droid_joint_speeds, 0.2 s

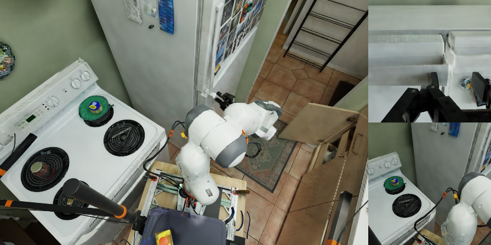R joints -46 -5 6 -147 84 83 -52, 457 -23 270, 50 87 0, 1 -1 100, 50. Camera -249 -5 1138, 50 12 -86, 24 -97 0

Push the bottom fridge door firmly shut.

[0.03, -0.02, 0.03, -0.02, 0.05, 0.03, 0.00, 0.43]
